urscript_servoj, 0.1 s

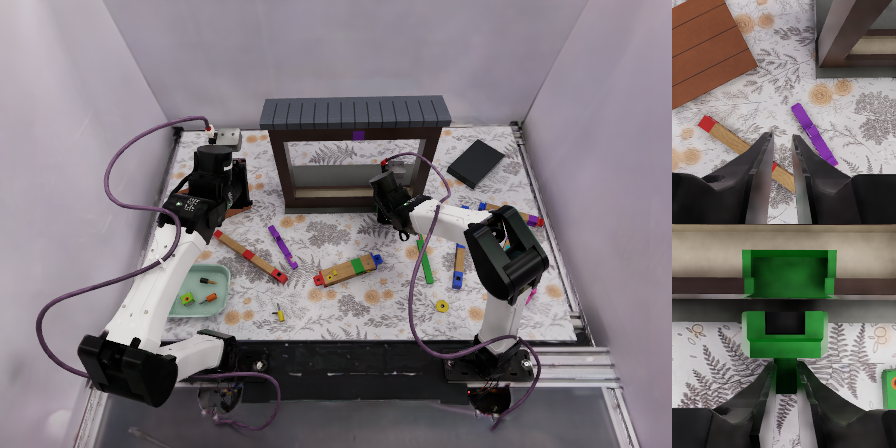R joints 34 107 65 -8 22 25, 399 -98 48, 70 2 -71, 2 -100 -1, 14. L joints -15 67 70 -39 -11 -8, 330 251 259, 81 -1 -58, -1 -100 1, 14. Camera -179 23 949, 51 2 -86, 0 -100 -2
servoj([0.5929, 1.8636, 1.1299, -0.1376, 0.3860, 0.4379]) # right
rq_move(218) # right
servoj([-0.2539, 1.1742, 1.2194, -0.6776, -0.1940, -0.1404]) # left
rq_move(215) # left

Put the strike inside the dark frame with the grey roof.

servoj([0.5906, 1.8659, 1.1287, -0.1376, 0.3926, 0.4395]) # right
rq_move(255) # right
rq_move(216) # left
